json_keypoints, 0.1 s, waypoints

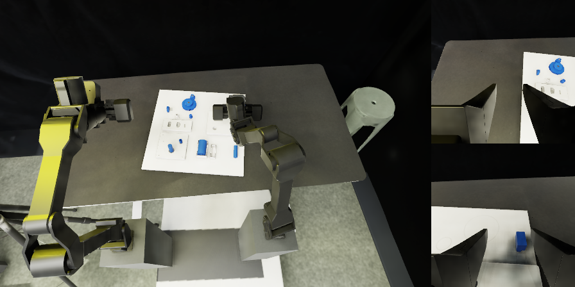R 480 -176 58, 89 -9 -45, -10 -100 2, 49. L 352 246 265, 75 -1 -66, -2 -100 -1, 31. Camera -115 -49 865, 47 -3 -88, -8 -100 0
{"right": {"points": [373.5, -165.0, 112.3, 483.3, -141.5, 57.4, 476.6, -210.7, 58.5]}, "left": {"points": [261.6, 247.4, 343.8, 351.2, 220.5, 264.4, 352.2, 271.3, 264.7]}}

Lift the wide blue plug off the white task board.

{"right": {"points": [369.9, -170.8, 105.8, 481.3, -149.8, 53.5, 473.4, -218.1, 54.4]}, "left": {"points": [261.5, 247.3, 344.0, 351.1, 219.7, 264.7, 352.2, 271.9, 265.0]}}
